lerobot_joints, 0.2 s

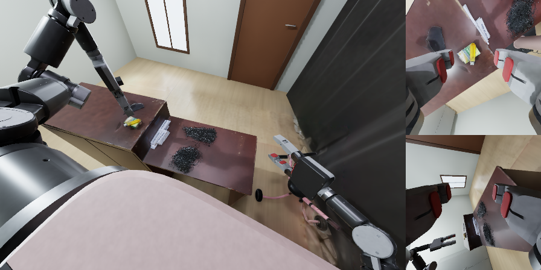R joints -99 94 -108 112 32 -44 -131, 554 -137 229, 68 65 -34, -26 -23 -94, 106. L joints -147 -41 114 -76 -56 120 24, 358 663 316, -1 0 -100, -51 -86 1, 106. Torso joints 206. Base. Head 28 55. Camera 70 39 834, 51 26 -82, 46 -89 0
{"right_j1.pos": -99.1, "right_j2.pos": 94.3, "right_j3.pos": -108.4, "right_j4.pos": 111.9, "right_j5.pos": 31.8, "right_j6.pos": -43.7, "right_j7.pos": -131.3, "right_grip.pos": 100, "left_j1.pos": -146.6, "left_j2.pos": -40.6, "left_j3.pos": 114.4, "left_j4.pos": -76.0, "left_j5.pos": -56.4, "left_j6.pos": 119.6, "left_j7.pos": 23.5, "left_grip.pos": 100, "t1.pos": 206.1, "forward.pos": 0.0, "left.pos": 0.0, "turn_left.pos": 0.0, "pan.pos": 27.9, "tilt.pos": 54.9}

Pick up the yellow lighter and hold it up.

{"right_j1.pos": -99.1, "right_j2.pos": 94.3, "right_j3.pos": -108.4, "right_j4.pos": 111.9, "right_j5.pos": 31.8, "right_j6.pos": -43.7, "right_j7.pos": -131.3, "right_grip.pos": 100, "left_j1.pos": -143.3, "left_j2.pos": -40.6, "left_j3.pos": 113.4, "left_j4.pos": -77.4, "left_j5.pos": -56.2, "left_j6.pos": 117.8, "left_j7.pos": 23.5, "left_grip.pos": 100, "t1.pos": 206.1, "forward.pos": -0.2, "left.pos": 0.0, "turn_left.pos": 0.0, "pan.pos": 27.9, "tilt.pos": 54.9}
